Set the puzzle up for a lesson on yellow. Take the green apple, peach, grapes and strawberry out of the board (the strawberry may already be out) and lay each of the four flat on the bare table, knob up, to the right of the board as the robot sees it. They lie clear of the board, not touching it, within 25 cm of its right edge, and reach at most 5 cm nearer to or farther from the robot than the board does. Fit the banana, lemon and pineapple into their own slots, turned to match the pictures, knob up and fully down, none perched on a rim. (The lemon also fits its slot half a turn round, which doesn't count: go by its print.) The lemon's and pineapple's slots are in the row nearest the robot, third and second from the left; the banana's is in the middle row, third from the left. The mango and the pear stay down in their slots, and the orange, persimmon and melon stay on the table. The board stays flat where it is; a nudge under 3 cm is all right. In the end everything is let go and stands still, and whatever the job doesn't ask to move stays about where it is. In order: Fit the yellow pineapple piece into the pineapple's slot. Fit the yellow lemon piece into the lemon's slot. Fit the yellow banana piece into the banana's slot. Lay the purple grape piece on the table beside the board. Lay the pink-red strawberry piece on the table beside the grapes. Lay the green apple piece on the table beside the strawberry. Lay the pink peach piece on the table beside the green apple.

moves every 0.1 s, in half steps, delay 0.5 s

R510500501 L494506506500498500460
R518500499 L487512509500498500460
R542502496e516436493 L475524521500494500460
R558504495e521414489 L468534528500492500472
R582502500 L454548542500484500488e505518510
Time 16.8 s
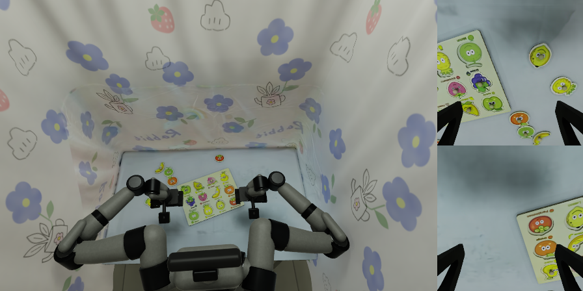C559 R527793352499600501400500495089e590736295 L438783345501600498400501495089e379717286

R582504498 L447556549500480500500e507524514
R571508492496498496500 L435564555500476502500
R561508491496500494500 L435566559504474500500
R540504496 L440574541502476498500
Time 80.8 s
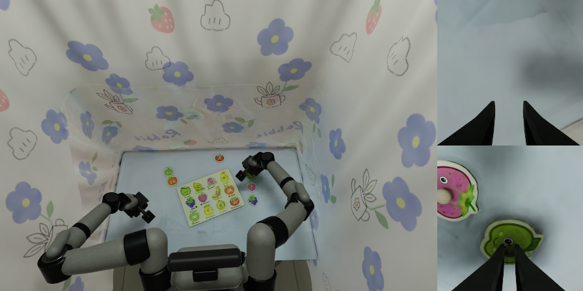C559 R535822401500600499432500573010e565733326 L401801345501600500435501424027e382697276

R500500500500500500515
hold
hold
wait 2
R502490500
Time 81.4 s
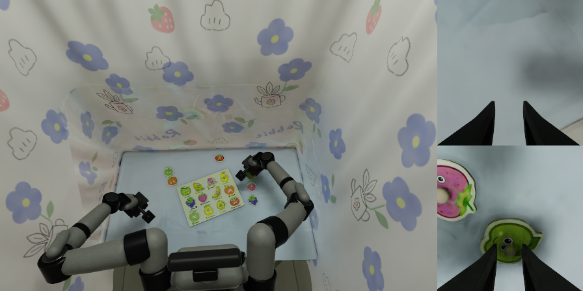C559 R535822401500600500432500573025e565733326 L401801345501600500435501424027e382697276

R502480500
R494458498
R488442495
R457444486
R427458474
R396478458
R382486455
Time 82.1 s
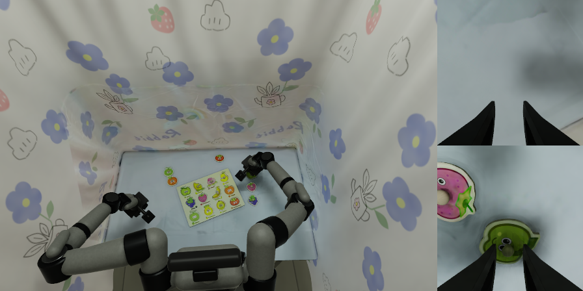C559 R534820401499600500432499573026e566732325 L401801345501600500435501424027e382697276

R376488457
R376488459e467528516
R390494462e463530518
R396502462
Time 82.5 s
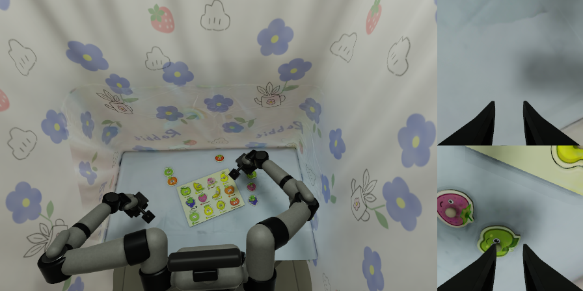C559 R522812397500600501432499574026e567728325 L401801345501600500435501424027e382697276

R416510467
R425512476
R450520493
R472530504
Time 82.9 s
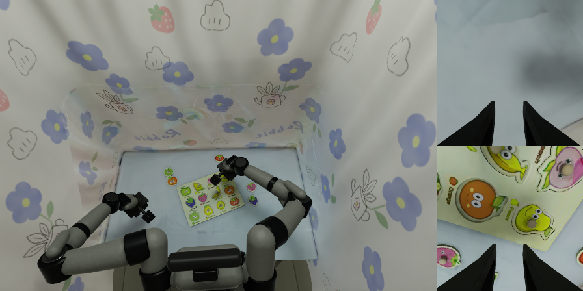C559 R501810390499600501432499574026e562731327 L401801345501600500435501424027e382697276

R490530505
R496522506
R496510502
R498502502
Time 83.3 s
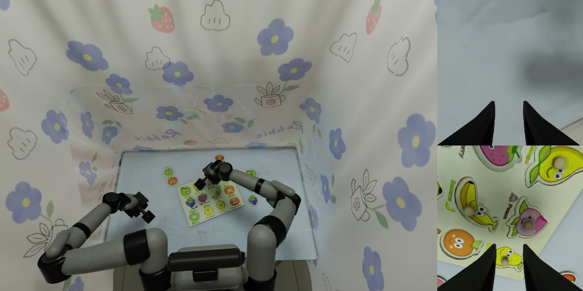C559 R483811386498600501432498573026e554736331 L401801345501600500435501424027e382697276

hold
hold
R496510508
R493520512
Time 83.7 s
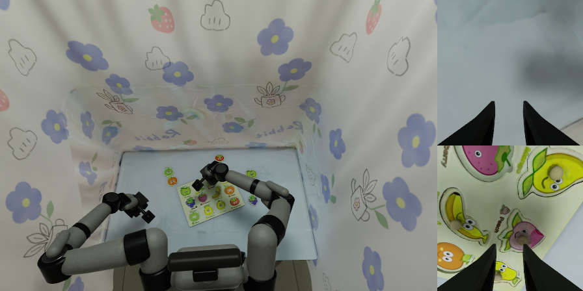C559 R482816386500600499432501573026e550739332 L401801345501600500435501424027e382697276

R493526514
R493528512
R495520510
R496512504
R496504500
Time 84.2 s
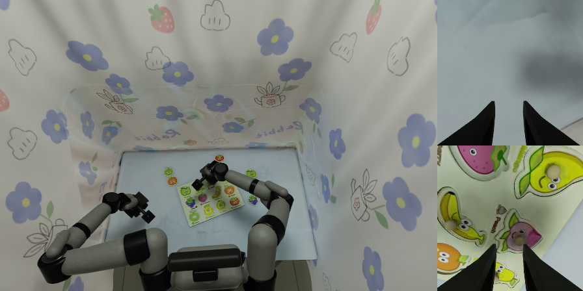C559 R482818388500600500432500573026e549739332 L401801345501600500435501424027e382697276

hold
R500500500500500500474
R500500500500500500474
R500502500500500500487
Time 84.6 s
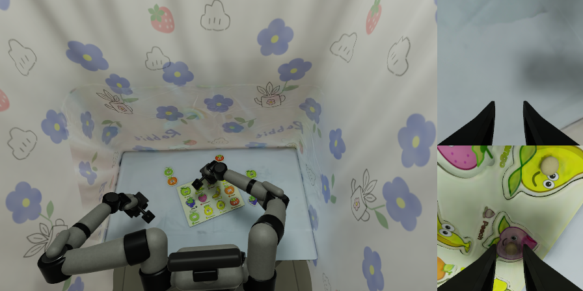C559 R481822390500600499432500573026e546741332 L401801345501600500435501424027e382697276

R500500500500500500490
R500500500500500500490
R500500500500500500490
hold
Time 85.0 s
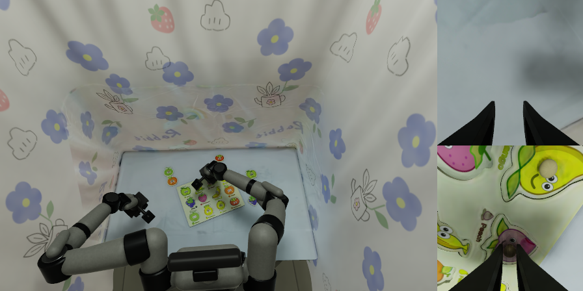C559 R481822390500600499432500573010e546742332 L401801345501600500435501424027e382697276

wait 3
R500498500
R502496500
R502492500
R504488502
R504476500
R506466502
R528458502
R552456501
R594468501
R614480500
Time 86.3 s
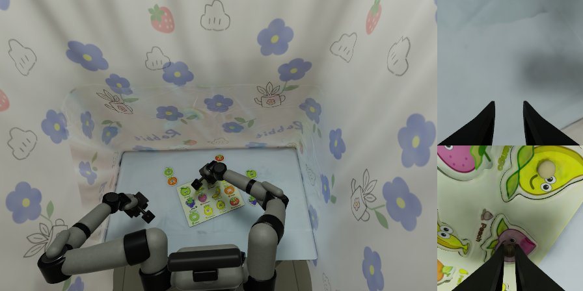C559 R481821390499600500431499573010e547741332 L401801345501600500435501424027e382697276

R632492497
R638496498
R644496498
R644498498
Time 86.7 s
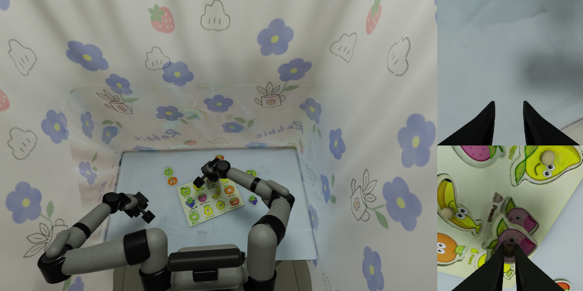C559 R488813390498600500431499572010e554736330 L401801345501600500435501424027e382697276

R634498495
R624500495
R614508494
R607514492
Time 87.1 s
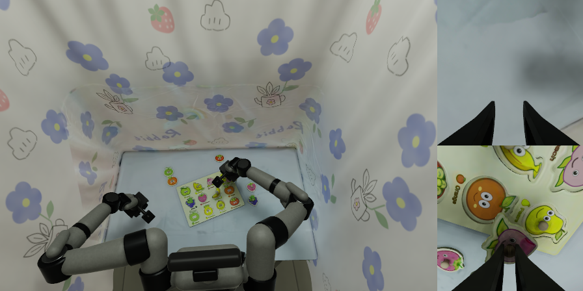C559 R510813389499600500431500573010e566731325 L401801345501600500435501424027e382697276

R581526492e519510481
R564534494e511520487
R536544492
R515546491
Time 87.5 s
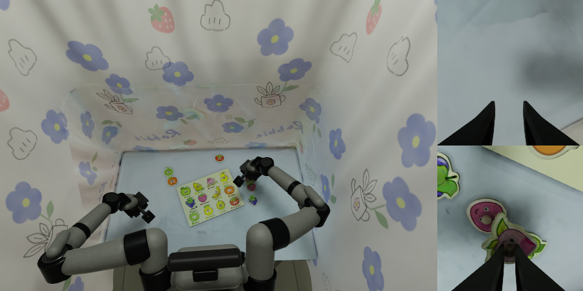C559 R537812389500600501431499572010e576725317 L401801345501600500435501424027e382697276

R500534494
R492520500
R498508502
hold
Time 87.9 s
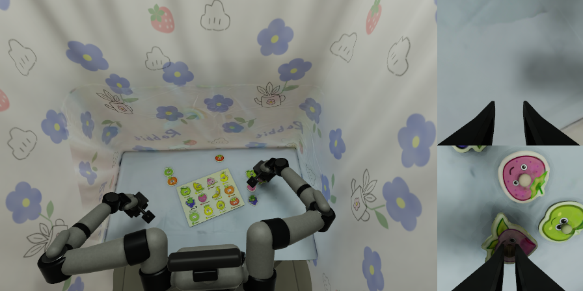C559 R549816389499600501432499573010e579726314 L401801345501600500435501424027e382697276

hold
hold
R500500500500500500517
R500500500500500500517
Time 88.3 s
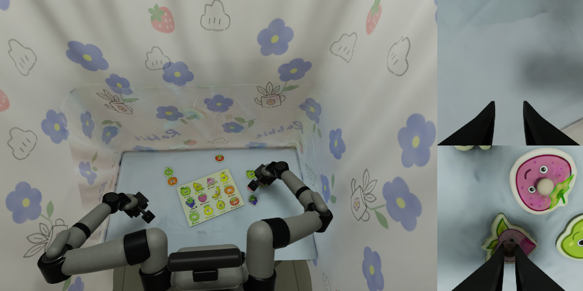C559 R550822388500600500432500573010e578729315 L401801345501600500435501424027e382697276

R500500500500500500515
hold
hold
hold
hold
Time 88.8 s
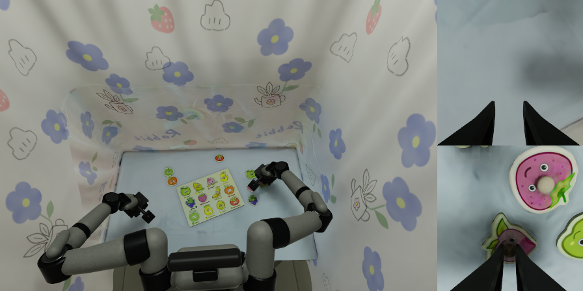C559 R550823388500600500432500573018e578729315 L401801345501600500435501424027e382697276

R500490500
R500482500
R502460498
R504442500
R514422497
R521416489
R531424484
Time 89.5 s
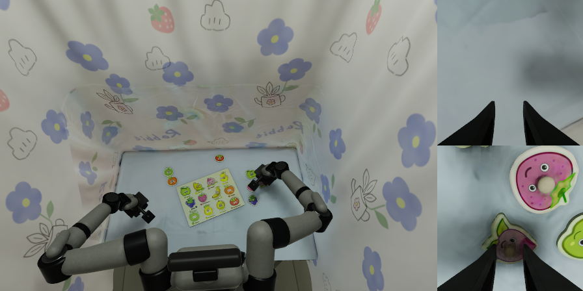C559 R549822388499600500432500573026e578728314 L401801345501600500435501424027e382697276

R539434482
R537454478
R531464478
R521474483
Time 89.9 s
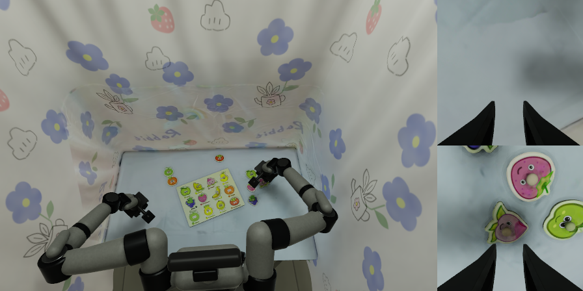C559 R549809388498600501431498573026e581721312 L401801345501600500435501424027e382697276

R513480487
R507490490
R502494492
R500498494
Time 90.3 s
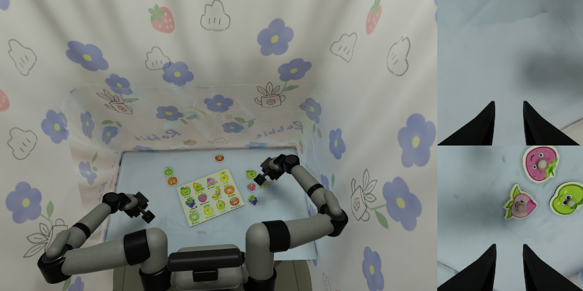C559 R556799385499600501432498573026e584713308 L401801345501600500435501424027e382697276

R500498494
R500498494
R500498494
R500498496
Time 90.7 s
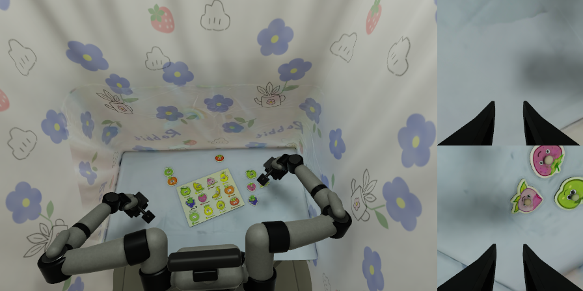C559 R557797385499600502432498573026e584711306 L401801345501600500435501424027e382697276

R500498498
R500498498
hold
hold
hold
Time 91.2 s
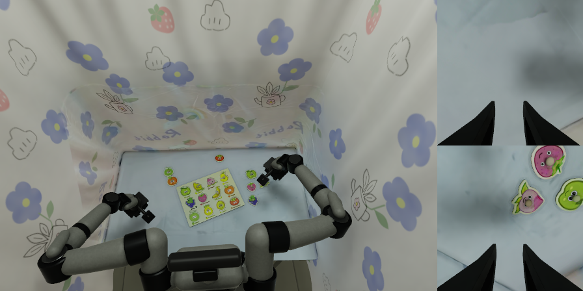C559 R557797384499600501432499573026e584711306 L401801345501600500435501424027e382697276

hold
hold
hold
hold
hold
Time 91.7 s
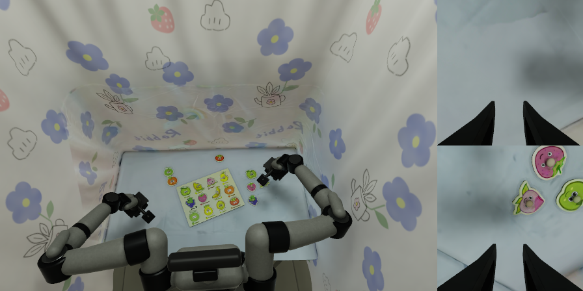C559 R557797384499600501432499573026e585711306 L401801345501600500435501424027e382697276

hold
hold
hold
hold
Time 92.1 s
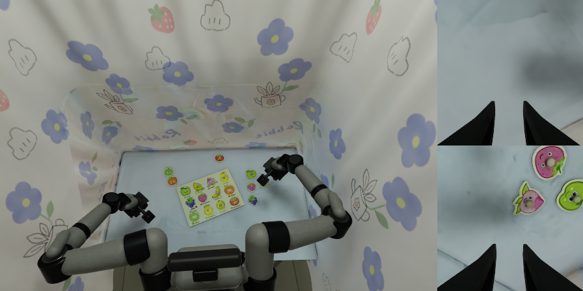C559 R557797384499600501432499573026e585711306 L401801345501600500435501424027e382697276

hold
hold
hold
hold
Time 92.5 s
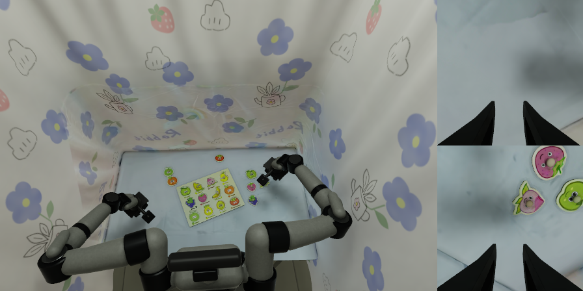C559 R557797384499600501432499573026e585711306 L401801345501600500435501424027e382697276

done
